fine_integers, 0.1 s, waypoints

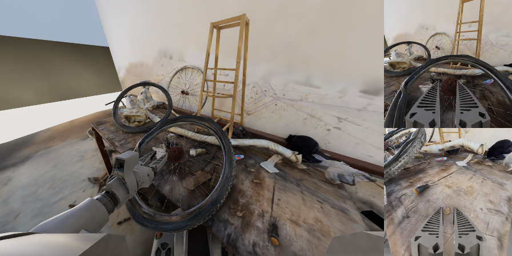R -61 -413 40, 70 10 -70, 11 -99 -4, 34. L 250 175 222, 93 -26 -26, -27 -96 1, 50. Base. Camera -117 26 578, 87 0 -50, 0 -100 0
-6077,-41285,4015,-28262,-1284,-11786,3361,25047,17464,22168,23446,-3167,17966,4993,0,0,0

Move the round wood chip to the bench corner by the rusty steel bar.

-5791,-41163,3907,-28226,-1429,-11836,3500,25029,17487,22140,23472,-3171,17966,4991,-11,-6,-5
